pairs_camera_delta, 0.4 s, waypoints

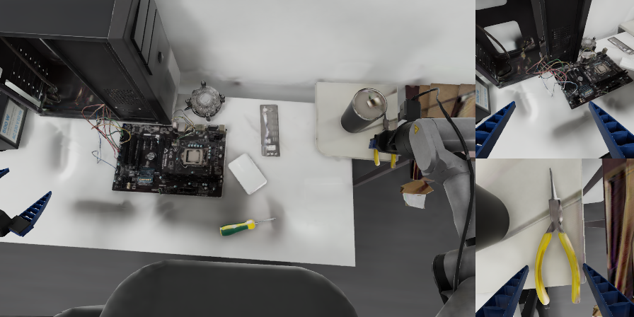R 412 -26 890, 3 5 100, 99 15 -4, 75. L -434 55 649, 36 -56 75, 89 44 -10, 101. Camera 886, 0 -25 -97

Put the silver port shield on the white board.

R: position x=-10 y=+6 z=-30 rotation rx=+0.3 ry=+0.0 rz=-0.3 grip=+1
